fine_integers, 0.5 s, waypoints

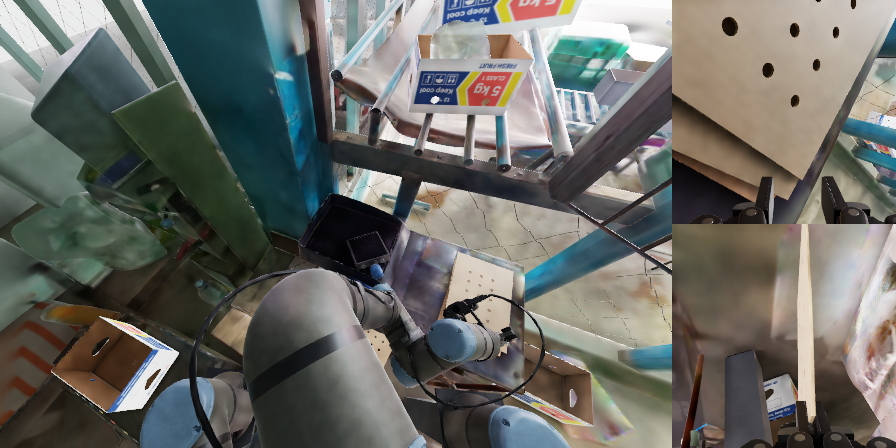R -141 -682 -175, -7 55 -83, -97 16 19, 4. L 197 -401 47, 15 -69 -71, 28 -66 70, 35. Camera 69 3 778, 56 7 -83, 8 -100 -4
-14056,-68185,-17516,-17158,21418,7084,441,19750,-40129,4692,23254,4086,401,3481

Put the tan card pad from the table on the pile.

-3496,-63204,-7261,-23308,20428,7894,0,17770,-36759,7632,23217,4473,332,3973
